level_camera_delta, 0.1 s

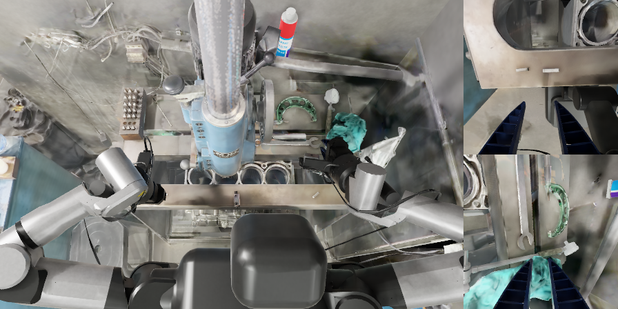R 300 947 400, -11 69 71, 1 -72 70, 21. L -243 965 230, -1 100 7, 100 1 0, 40. Camera 1048, 0 93 36, 100 0 0

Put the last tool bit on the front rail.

done
